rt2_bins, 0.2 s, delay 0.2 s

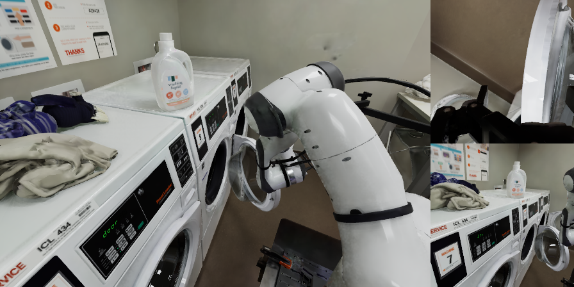R 258 -554 -320, -1 -61 -79, 77 50 -40, 84. Camera 189 318 349, 39 -75 -53, -89 -46 0

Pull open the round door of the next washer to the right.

0 128 128 128 128 128 128 1
